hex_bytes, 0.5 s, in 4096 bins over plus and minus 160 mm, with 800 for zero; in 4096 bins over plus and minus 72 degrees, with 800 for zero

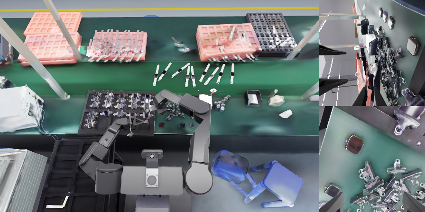R -17 1175 584, 0 100 3, -44 -3 90, 62. L -147 1217 515, 97 17 15, -17 98 -3, 8. Camera 1352, -2 88 47, 100 2 0

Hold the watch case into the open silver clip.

8A166DA1080981C9BD5C37F581D696800800800FFF
